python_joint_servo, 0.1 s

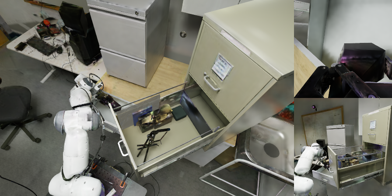R joints 22 46 22 -83 -52 86 44, 565 235 -3, 7 -74 -67, -21 65 -73, 53. Camera 97 -348 1117, 50 28 -82, 49 -87 0
arm.servo_j([0.382, 0.795, 0.389, -1.444, -0.902, 1.509, 0.776])
arm.gripper.move(0.053)

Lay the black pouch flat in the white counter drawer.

arm.servo_j([0.438, 0.949, 0.339, -1.305, -0.940, 1.499, 0.823])
arm.gripper.move(0.014)
